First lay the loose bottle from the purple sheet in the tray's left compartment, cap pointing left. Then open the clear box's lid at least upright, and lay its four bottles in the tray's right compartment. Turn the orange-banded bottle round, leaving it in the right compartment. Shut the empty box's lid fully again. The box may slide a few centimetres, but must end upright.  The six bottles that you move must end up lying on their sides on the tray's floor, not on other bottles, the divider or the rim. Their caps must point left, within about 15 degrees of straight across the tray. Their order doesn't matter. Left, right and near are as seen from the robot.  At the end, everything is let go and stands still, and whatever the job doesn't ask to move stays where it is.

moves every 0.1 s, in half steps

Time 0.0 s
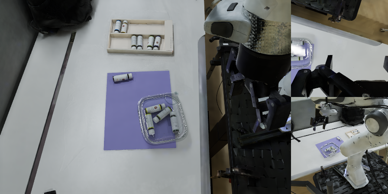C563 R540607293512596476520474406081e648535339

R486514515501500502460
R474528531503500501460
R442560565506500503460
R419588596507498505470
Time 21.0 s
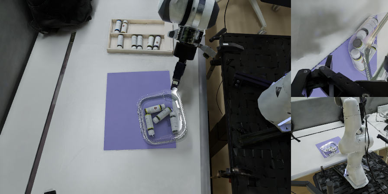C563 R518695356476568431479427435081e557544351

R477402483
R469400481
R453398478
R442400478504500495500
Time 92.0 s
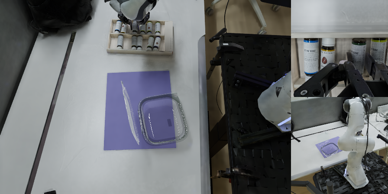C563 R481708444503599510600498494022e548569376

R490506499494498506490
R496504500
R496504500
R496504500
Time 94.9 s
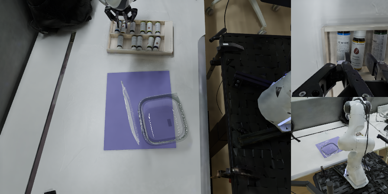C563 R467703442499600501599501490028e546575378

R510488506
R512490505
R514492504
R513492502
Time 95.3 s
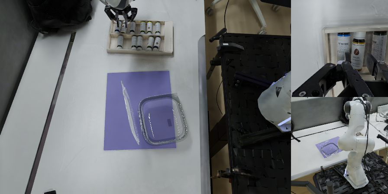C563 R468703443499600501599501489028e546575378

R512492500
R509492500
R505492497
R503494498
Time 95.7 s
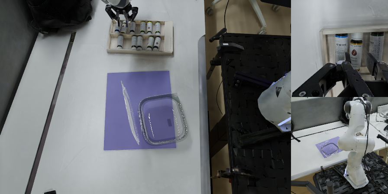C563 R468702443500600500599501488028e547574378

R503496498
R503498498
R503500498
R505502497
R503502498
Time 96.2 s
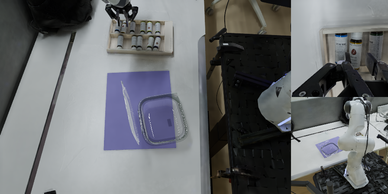C563 R469702443500600500599500488028e547574378

hold
hold
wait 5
R501508502
R503514501
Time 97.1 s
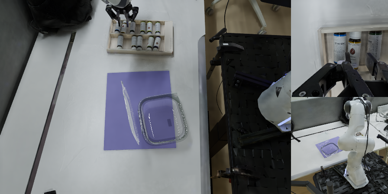C563 R469702442500600500599500489028e547574378

R501518502
R500520504
R497520506
R495522507
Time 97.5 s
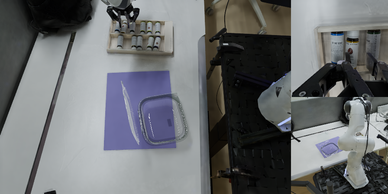C563 R470703442501600500599499488028e547574378

R491522508
R489524509
R487526510
R487528510
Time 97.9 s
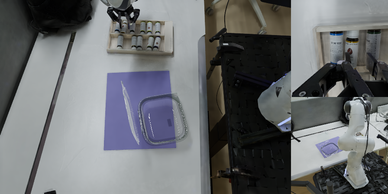C563 R470704441501600499599499489028e547574378

R485530511
R486532512
R485532513
R486532512
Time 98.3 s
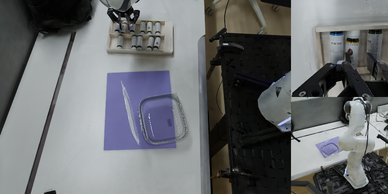C563 R470705441501600500599499489028e547575378

R486532512
R487532514
R489532513
R489530513
R489530513
R489530513
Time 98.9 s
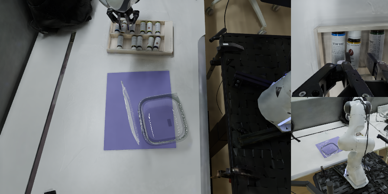C563 R469706441500600500599500489028e546576379

R493530511
R496526509
R498520508
R494506510
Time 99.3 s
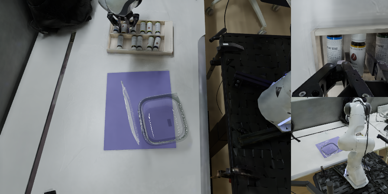C563 R469710442500600500599500489028e545579379

R494492510
R497492506
R499492503
R500492500
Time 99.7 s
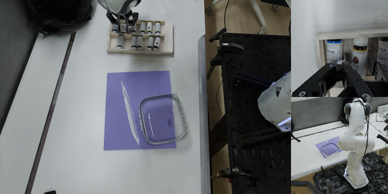C563 R468710443500600501599500488028e545579380

R501494497
R502494496
R502496496
R502496496
R502496496
R502496496
R502496496
R502496496
R502496496
R502496496
R504496495
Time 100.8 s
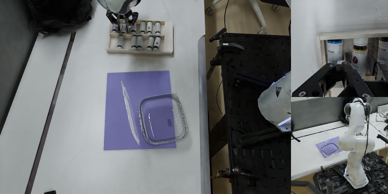C563 R468709443500600501599501488028e545579380

R504496495
R504498495
R504500495
R504500495499500498471
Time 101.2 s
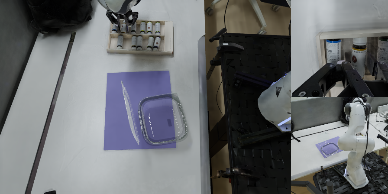C563 R468709443500600500599500488027e545579380

R502502496499500498471
R501500497500500500474
R499500498500500500477
R499500498500500500478
R500500500500500500478
R500478500
R500454500
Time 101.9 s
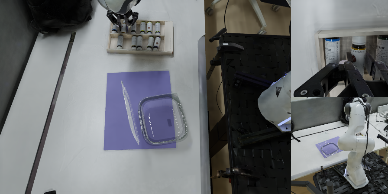C563 R469708443500600500599500489022e546578379

R500424500500510500490
R500402500500520500490
R503420501504558502490
R504446500506592503490
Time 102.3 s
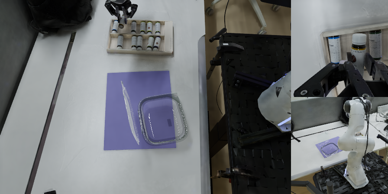C563 R468696444500600501596500473022e547572376

R508476498509618504490
R506496499511630503490
R501502502513634506490
R495502507515636510490
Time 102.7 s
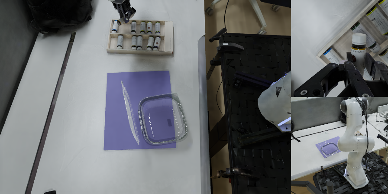C563 R471694443502600505561502421022e544569370

R493500511517636513490
R494500513518636515490
R492502514517636518490
R491504512518636520490
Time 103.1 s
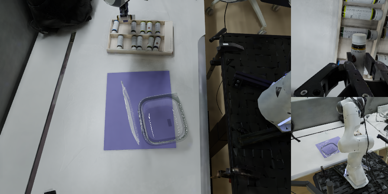C563 R472693444502599510495510401022e541568363

R489508513519634521490
R488510516519634521490
R488512516520634523490
R487512517521632525490
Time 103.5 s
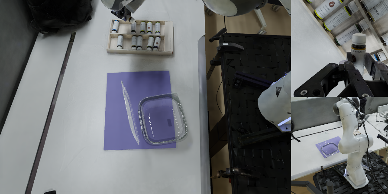C563 R473692444502599515431512429022e538569355

R487512517521626525490e473532460
R486512515519618526490e474532462
R485512513517600522490
R485510513515584522490
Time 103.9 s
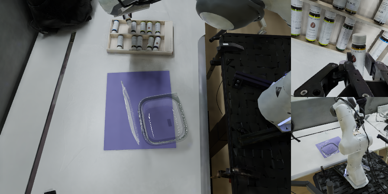C563 R473691445502598521402506481022e536571350

R482510513513562515490
R481512511511544512490
R481512511509524508490
R480514509507512505490
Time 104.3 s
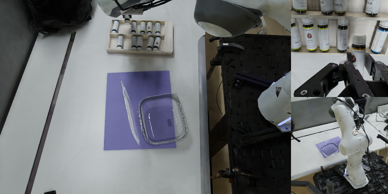C563 R474691446502597523400501505022e534572347

R480514509506504503490
R479512507508500502490
R478512506507498501490
R478512506505498502490
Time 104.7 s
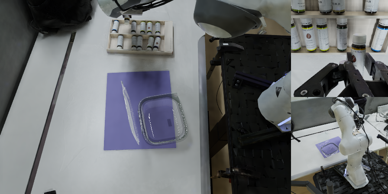C563 R473692446502597524400501507022e534573347

R481512504
R485510506
R488506507
R491502505
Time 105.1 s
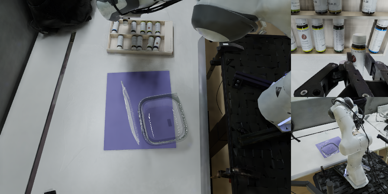C563 R472693446502597526400500506022e533575346

R495500503
hold
R502498503
R504498502
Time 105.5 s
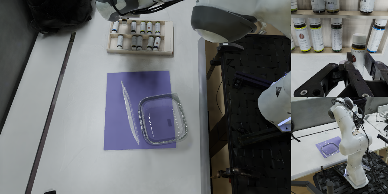C563 R471693447502596526400500506022e533575347

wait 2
R500500496
R499500494
R499500494
R501500493
R501500493
R501500493
R502500495
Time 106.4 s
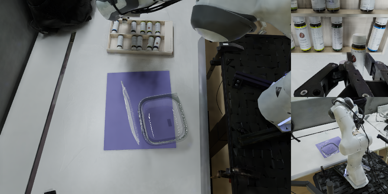C563 R471693447502597526400500506022e533575347

R502500495
R502498496
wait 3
R497514499
R493530499
R490548499
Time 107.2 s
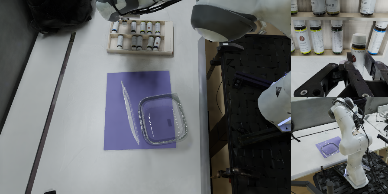C563 R471695446502597524400500506022e533576347

R489562504
R490560510
R491556517
R489542513507498501490
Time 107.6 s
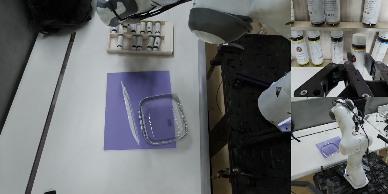C563 R471701444503597522400501506022e532579348

R489530509508498502490
R488524502506500503490
R490522499504500502490
R493526504497500502490
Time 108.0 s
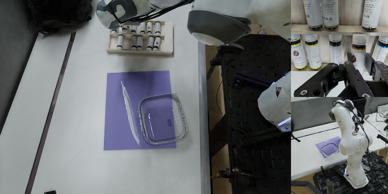C563 R470703443502597522400501505022e532580349

R493532504492500502490
R494538506483500503490
R494540506476500502490
R496538505478500501490
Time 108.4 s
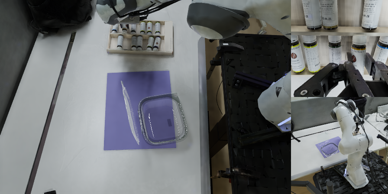C563 R470705443501599514400500505022e533580353

R494536506482500501490
R494530506490500499490
R494528506
R496526505
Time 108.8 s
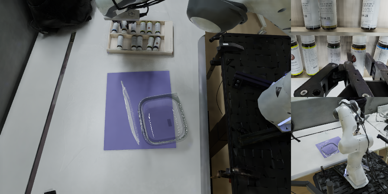C563 R469706443500600508400500505022e534581358

R498526504
R500524504
R502524503
R502522503
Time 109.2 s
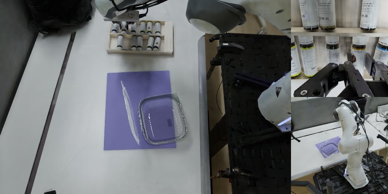C563 R469707443500600508400500505022e533583358

R502516503
R500508504
R500502504
R500502504
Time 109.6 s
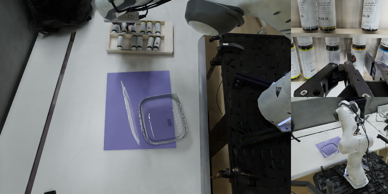C563 R469709443501600507400500505022e533584358

R502502503
R502502503503500501514
R502502503503500501506
R502480503503500501506
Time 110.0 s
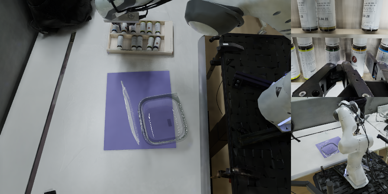C563 R469709443501600507400500505027e533584358

R502456503
R498416492
R496384477
R489378416496500498500
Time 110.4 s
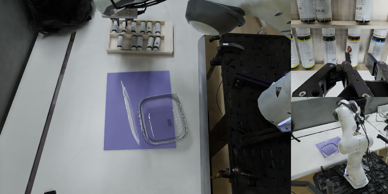C563 R467702445499600510400499505028e533581356

R491384363493500492500
R493400318493502488500
R499412299494502485500
R503422294494502485500
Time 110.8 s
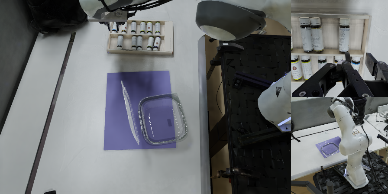C563 R459689422502600507400502505028e535571343

R507424301495502487500
R510424311495502487500
R512422314495502487500
R511420317495502487500
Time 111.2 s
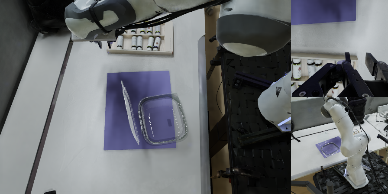C563 R454681393507600505400507504028e538563329

R509420318495502487500e557428447
R510424319496502489500e557432454
R511426321496504489500
R517434318497502490500
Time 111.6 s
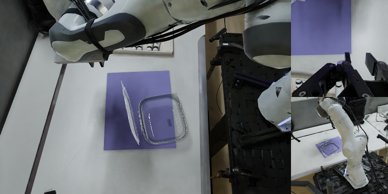C563 R451672366512599503401512505028e544558320

R522442315497502490500
R530454326498502492500
R539464338499502494500
R544472367
